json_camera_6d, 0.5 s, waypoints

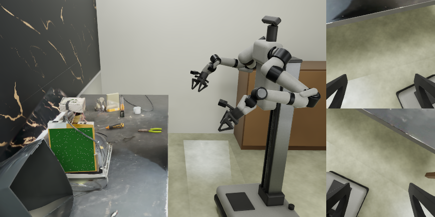R 236 -139 2255, -49 87 -1, -51 -28 81, 75. L 303 90 1631, -66 61 44, 28 -35 89, 89. Base. Camera 842, 0 -94 -34
{"right": {"position": [0.236, -0.139, 2.255], "rotation": [-0.705, -0.405, -0.583, -0.511, -0.280, 0.813], "gripper": 0.075}, "left": {"position": [0.303, 0.090, 1.631], "rotation": [-0.698, -0.713, -0.060, 0.279, -0.348, 0.895], "gripper": 0.089}, "base": [0.000, 0.000, 0.000]}

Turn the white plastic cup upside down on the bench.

{"right": {"position": [0.235, -0.143, 2.251], "rotation": [-0.691, -0.408, -0.597, -0.526, -0.283, 0.802], "gripper": 0.075}, "left": {"position": [0.321, 0.089, 1.628], "rotation": [-0.671, -0.741, -0.029, 0.334, -0.338, 0.880], "gripper": 0.089}, "base": [0.000, 0.000, 0.000]}
